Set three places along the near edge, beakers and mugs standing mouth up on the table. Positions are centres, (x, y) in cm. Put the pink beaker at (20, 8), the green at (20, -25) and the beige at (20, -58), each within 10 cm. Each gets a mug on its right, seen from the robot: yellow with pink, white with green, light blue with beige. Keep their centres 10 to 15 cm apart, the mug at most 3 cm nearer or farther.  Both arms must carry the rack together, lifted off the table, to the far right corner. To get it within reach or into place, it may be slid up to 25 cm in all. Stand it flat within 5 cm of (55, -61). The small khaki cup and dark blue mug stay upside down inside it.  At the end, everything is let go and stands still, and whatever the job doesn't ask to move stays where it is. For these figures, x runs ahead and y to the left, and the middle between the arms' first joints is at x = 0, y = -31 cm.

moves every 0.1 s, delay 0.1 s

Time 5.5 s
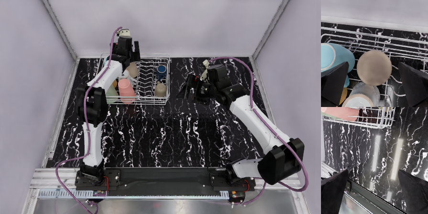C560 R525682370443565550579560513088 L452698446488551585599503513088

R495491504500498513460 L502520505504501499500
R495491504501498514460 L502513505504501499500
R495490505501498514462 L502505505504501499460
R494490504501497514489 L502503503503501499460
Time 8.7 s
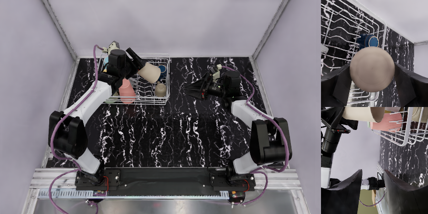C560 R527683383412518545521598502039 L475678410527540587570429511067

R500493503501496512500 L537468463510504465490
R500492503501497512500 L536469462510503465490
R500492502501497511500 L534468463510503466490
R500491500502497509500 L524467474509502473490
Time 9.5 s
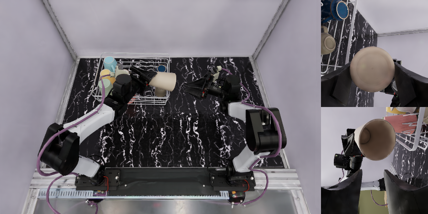C560 R527682386410504543504600501039 L489678394542523588537407507067

R501495499501498507500 L511470483507501481490
R501496499501498507500 L509472484507500482490
R501497498501498507500 L508473484507501483490
R501496498501498506500 L508474485506501483490
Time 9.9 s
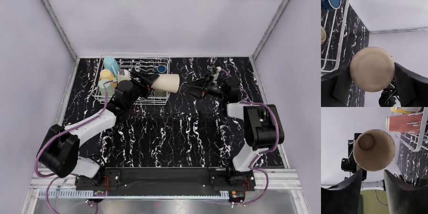C560 R527682386410498543498600500039 L493678390544517588525403506067

R501497498501498506500 L507474486506501483490
R501496498501498505500 L505474488506501484490
R501497498501499504500 L505474487506501482490
R501498498500499504500 L505475487506502480490
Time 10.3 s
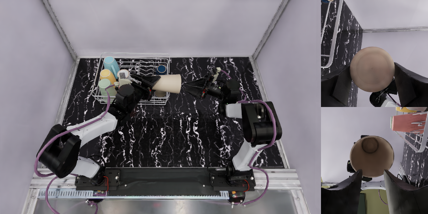C560 R527682386410494542493600500039 L494677388545513588518402506067

R501498498500499503500 L504476488506502483490
L504477490505502486490
L503477493505501490490
L503481493504501492490
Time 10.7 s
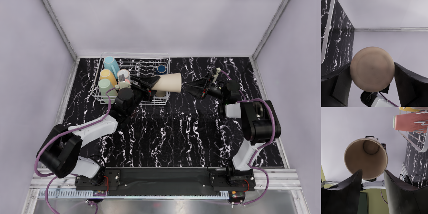C560 R528681386410491542490600499039 L495675387546507589507400504067

L503483493504502493490
L503484493504502494490
R500502501 L502486494504502495490
R500502501 L501489495503501496490
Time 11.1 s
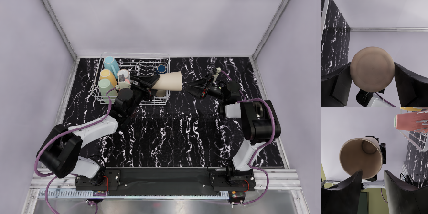C560 R528681386409491541490599500039 L496674386546504589504400502067

L500492496502501498490
L500495497
L500498499
hold
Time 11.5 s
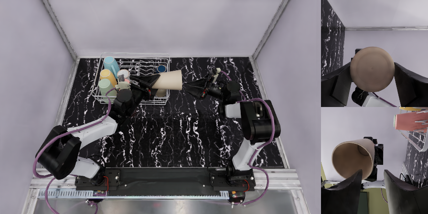C560 R528681386409491541490600499039 L496671385547500588501400500067

L501503501
L500503501
L500503501
L500503501
L500503501
L500503501
L500503501
L501503500
R494498502500499497500 L501503500
R488495504501497495500 L501502500
R479493504501497495500 L500502501
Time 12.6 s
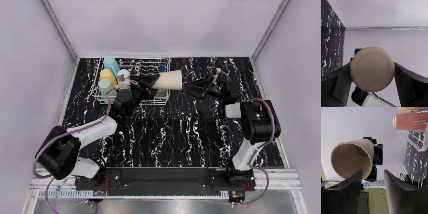C560 R528682386409493542491600498039 L496671385547501588501400500067

R472488503503497496500
R467487499504498497500
R467487499504500498500
R476485502505502499500
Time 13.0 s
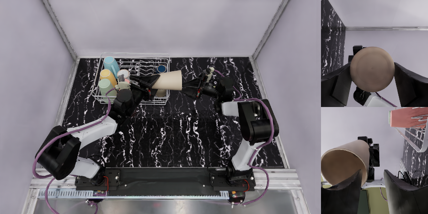C560 R519684386407498537496600494039 L496671385547501588502400500067

R482483504506503500500
R490482505506503500462
R494482505506503501462
R495483503506502501476 L501497500
